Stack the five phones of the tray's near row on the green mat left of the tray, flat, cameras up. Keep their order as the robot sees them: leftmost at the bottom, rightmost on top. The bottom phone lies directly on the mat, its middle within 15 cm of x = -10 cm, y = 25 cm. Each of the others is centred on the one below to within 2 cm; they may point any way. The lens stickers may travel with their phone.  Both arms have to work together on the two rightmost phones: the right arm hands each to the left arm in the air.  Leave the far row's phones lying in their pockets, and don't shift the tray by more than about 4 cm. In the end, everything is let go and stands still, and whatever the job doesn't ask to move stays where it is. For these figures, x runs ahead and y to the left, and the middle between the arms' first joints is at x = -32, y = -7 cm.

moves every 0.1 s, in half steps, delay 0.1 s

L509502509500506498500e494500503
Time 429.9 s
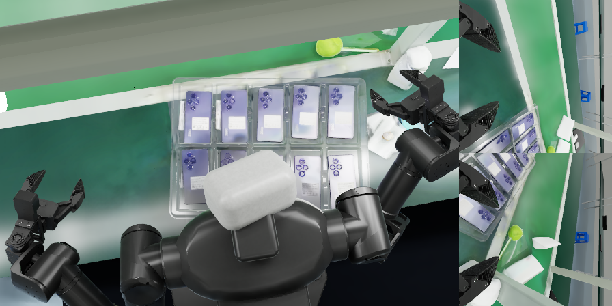C581 R604871362455558568584502554093e586864257 L393870301520557580597498476093e442852198

L535510528501520494500e473500509
L571520552501542490500e449500521
L600530561500558486500e428496530
L619540553496570483500e413490539
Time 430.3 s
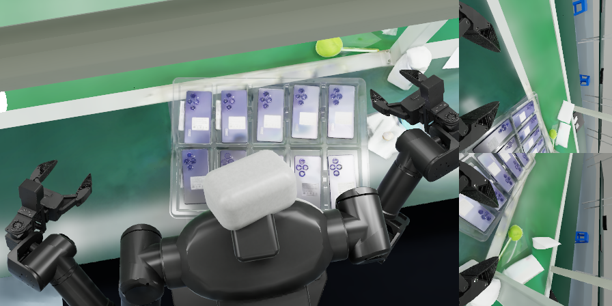C581 R604871362455558568584502554093e586864257 L403872308539555574590494457093e436852201

L625550530490576483500e406482546
L615560501484574484500e406476550
L594564472479570488500e412468549
L568562451477562489500e421464546
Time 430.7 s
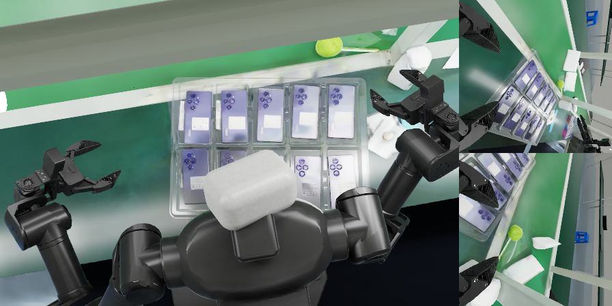C581 R604871362455558568584502554093e586864257 L426882312575552540556481419093e418848210

L541554442477552493500e433464541
L520542446480538496500e450470531
L506526464486522498500e472482519
L502512484494508499500e489492509
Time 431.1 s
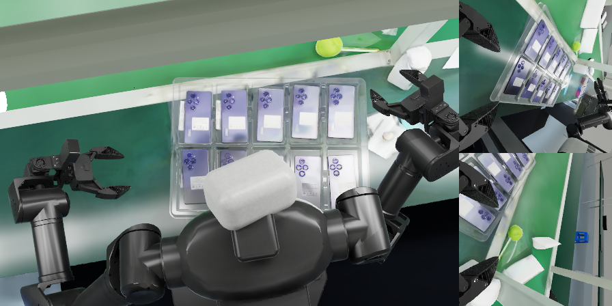C581 R604871362455558568584502554093e586864257 L434891301585552506526467409093e406842217

L500502496
hold
hold
hold
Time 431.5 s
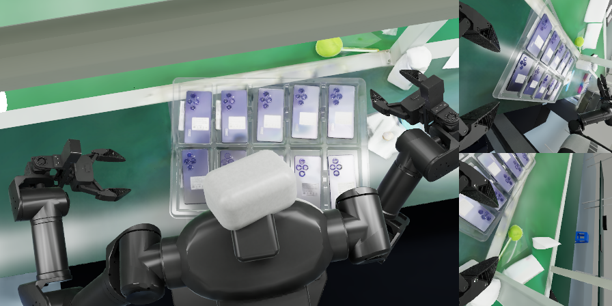C581 R604871362455558568584502554093e586864257 L434892300586551503524465409093e405842218

L504502502500502502500e498500504
L515508506504510504500e499504512
L533514508509520507500e500510520
L551518512513528507500e503514528
L565522513519538510500e504516539
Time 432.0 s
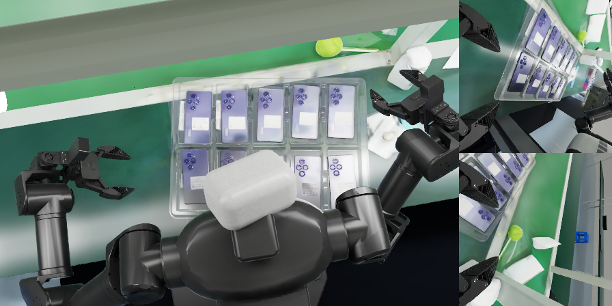C581 R604871362455558568584502554093e586864257 L438894301584555498517470406093e405843220

L577526513523546513500e505518547
L585526511527552515500e504518553
L588526508530558517500e506518559
L588526506532564518500e507516563
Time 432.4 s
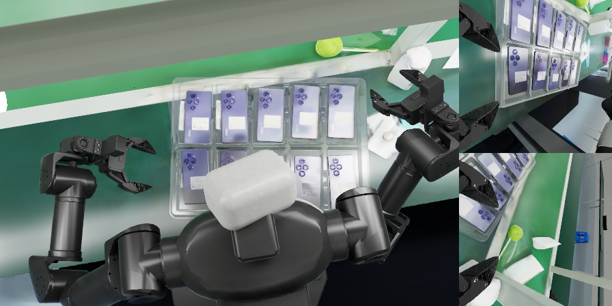C581 R604871362455558568584502554093e586864257 L453900303573566482487487402093e406846230

L584526501534568518500e507512567
L577526494534572520500e506508569
L568526489534574520500e507504567
L558526488534574520500e505500567
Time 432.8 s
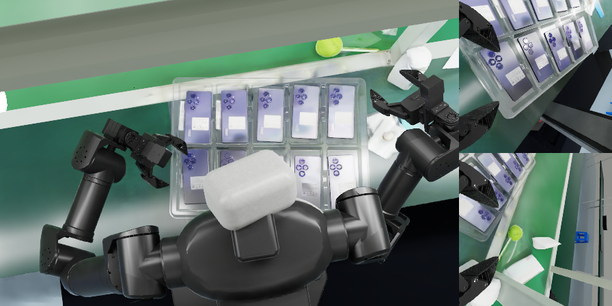C581 R604871362455558568584502554093e586864257 L468906303550581470442505418093e407848242

L544526487532570520500e503494561
L530524487530568519500e504492557
L517522488528564519500e502490553
L509520491524558517500e503488547
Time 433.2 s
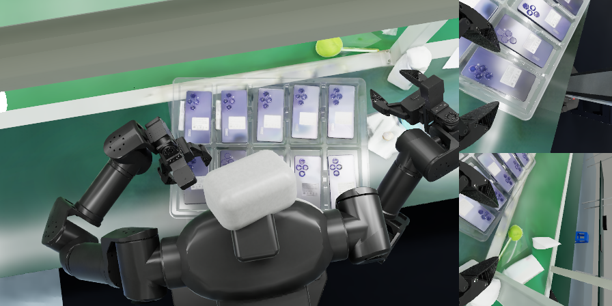C581 R604871362455558568584502554093e586864257 L474912301522594472410508458093e407847254

L503518492519550514500e502490540
L497514494515542514500e502490532
L498510496511530511500e501492524
L500504498507518507500e500496514
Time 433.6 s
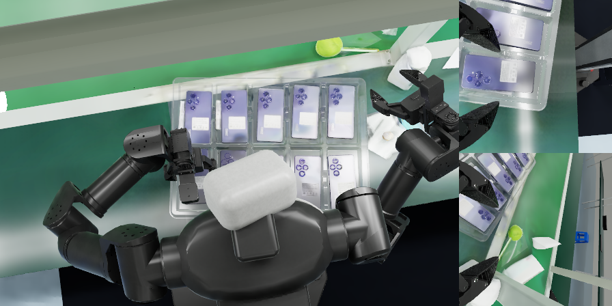C581 R604871362455558568584502554093e586864257 L474915300504598481401502490093e408845261

L500500500504508502500e501498506
hold
hold
hold
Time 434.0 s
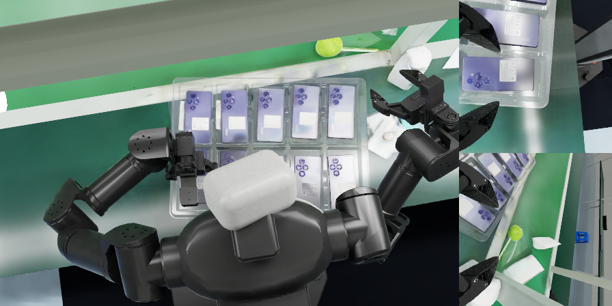C581 R604871362455558568584502554093e586864257 L474916299501598483400500495093e408844263

hold
L504512500
L506524501
L510530497e500494516
L508526497e496488520
L498526498
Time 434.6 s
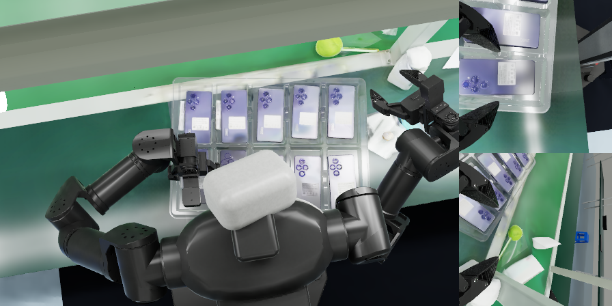C581 R604871362455558568584502554093e586864257 L476920300501599483400501496093e408845264

L496530496
L499526494
L503514494498500500472
L502504496498500500472e497494508
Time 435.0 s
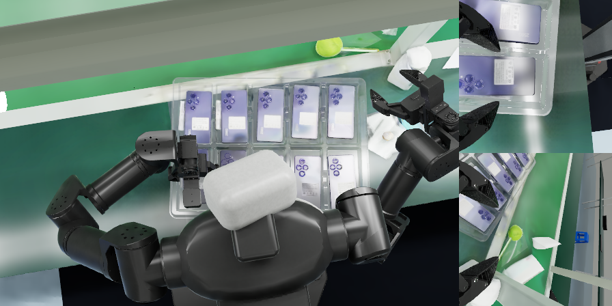C581 R604871362455558568584502554093e586864257 L475924299500599483400500495091e408844265

L502502498498500500477e495492508
L498502500500500500488
L500502500500500500488
L500502500500500500487
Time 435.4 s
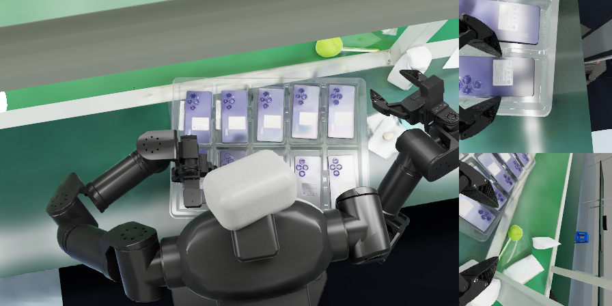C581 R604871362455558568584502554093e586864257 L476925299500598483400500496078e408843266

L500488500
L500476500
L500468502
L499468506
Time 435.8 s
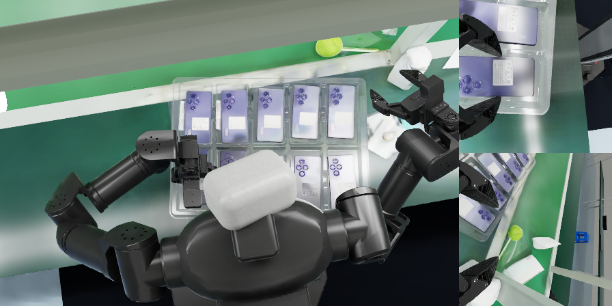C581 R604871362455558568584502554093e586864257 L476922298500598482400499496078e407843266

L499468506e482474514
L502466504e482470518
L500468504
L500474500
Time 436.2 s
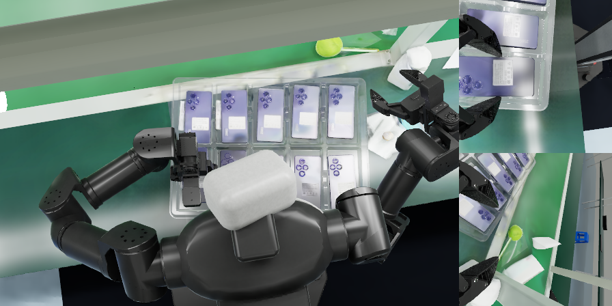C581 R604871362455558568584502554093e586864257 L476916299500598482400500496078e405839268

L500484502
L500492502e493488507
L500496504e493490505
hold
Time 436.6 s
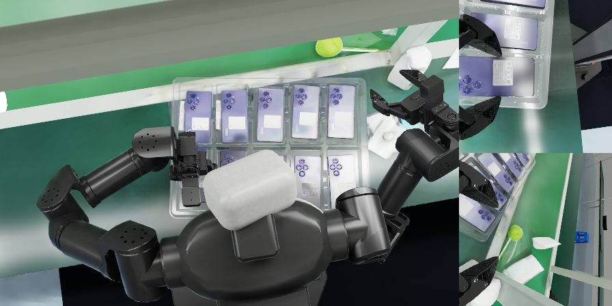C581 R604871362455558568584502554093e586864257 L476914299500598482400500496078e404838269

hold
hold
L492502503e494496495
L463508510502500498490e482490484
L424514516e467480468
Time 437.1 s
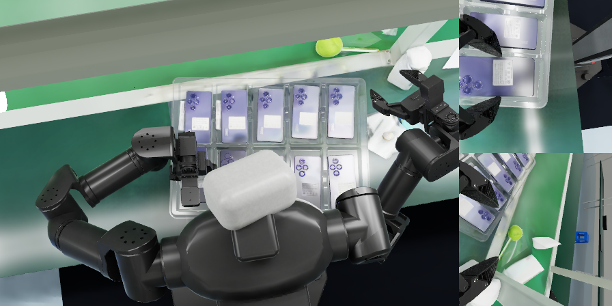C581 R604871362455558568584502554093e586864257 L474914299501598483400500497078e403836268

L388516516502500500490e458470457
L368514512502502500490e455462453
L357506500502502502490e455456451
L362498491500502504490e461456455
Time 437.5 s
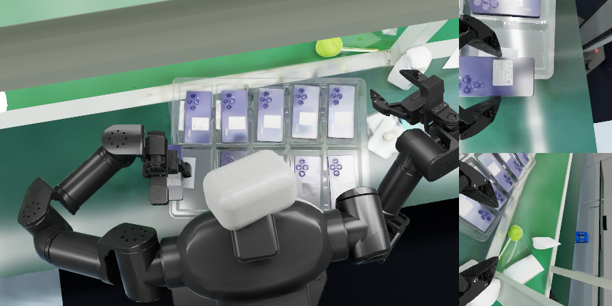C581 R604871362455558568584502554093e586864257 L453916301502599484400502500078e395831261

L387494486498502504490e471464467
L427494490e482476480
L468496496e493490493
L492498499
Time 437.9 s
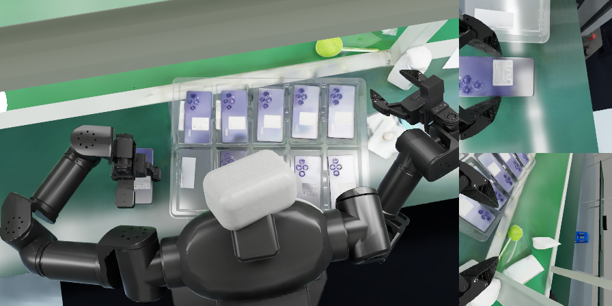C581 R604871362455558568584502554093e586864257 L434916299500599483400500501078e390824254

hold
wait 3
L500512500
L500524500
L502530500
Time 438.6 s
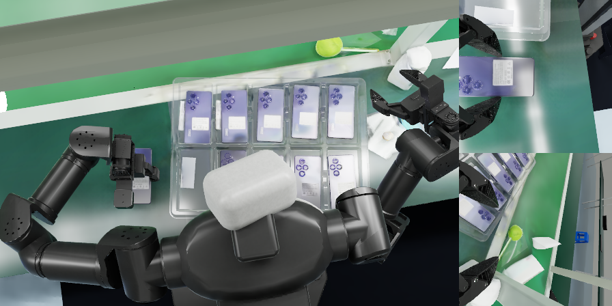C581 R604871362455558568584502554093e586864257 L433917299500599483400500501078e390825254

L504530498
L502532498
L502526496
L502518496
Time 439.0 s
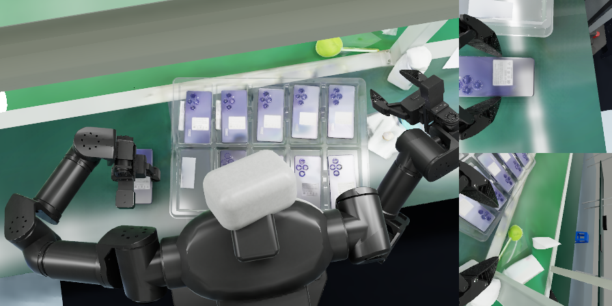C581 R604871362455558568584502554093e586864257 L433923299500599484400500501078e391827255

L502516496
L500512498498502500515
L502508496498502500515
L502504500500500500513
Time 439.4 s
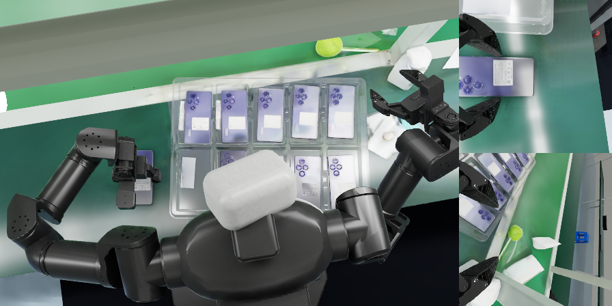C581 R604871362455558568584502554093e586864257 L433925299500599483400500501083e392828255

L500502500500500500507
L500490498
L500478498
L498472500
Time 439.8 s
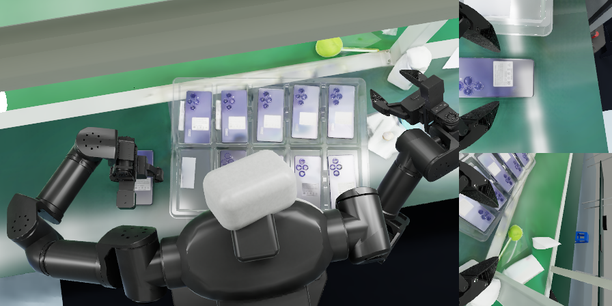C581 R604871362455558568584502554093e586864257 L434924298500598483400500501092e392828255

L498470502
L498474504
L497474506
L498472504
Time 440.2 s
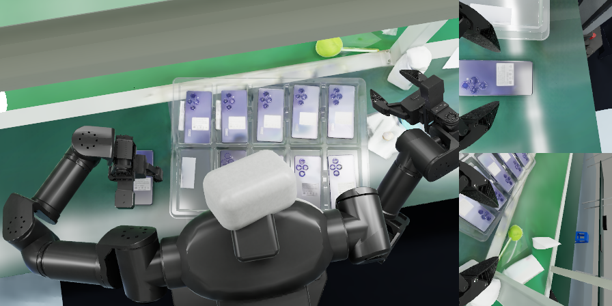C581 R604871362455558568584502554093e586864257 L434918298500598482400500502092e390826254

L498470504
L496470504
L496476504
L498488504
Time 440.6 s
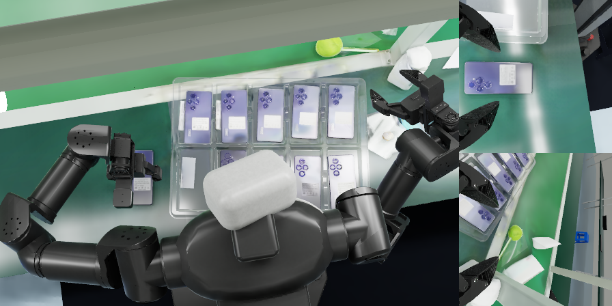C581 R604871362455558568584502554093e586864257 L434913298500598482400501502092e389823254

L498496502
hold
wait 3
L511502505e503506506
L549510513498496496500e516520522
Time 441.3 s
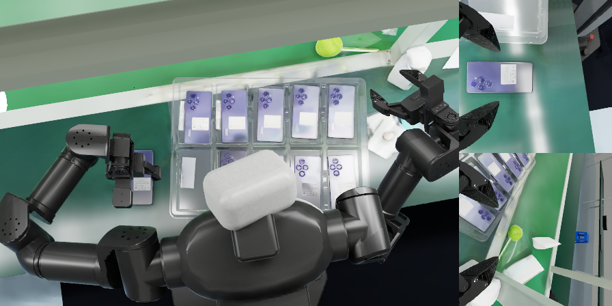C581 R604871362455558568584502554093e586864257 L434912299500599483400500501092e389823255

L602520519497494490500e532540542
L642526524495496489500e548552562
L669522521493498489500e564556577
L684516512491500493500e577552589
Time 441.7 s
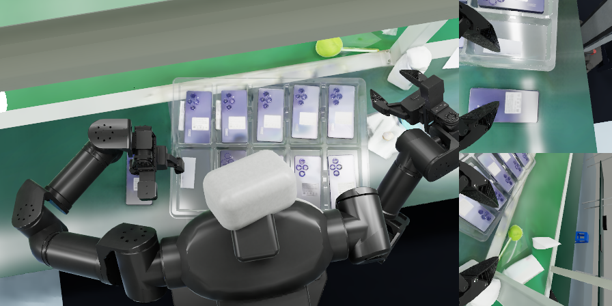C581 R604871362455558568584502554093e586864257 L455915303506598481400505496092e396830263

L681508500490502497500e586542592
L666502490492506503500e593530591
L641498481495510508500e592516583
L611496476497510510500e581506569
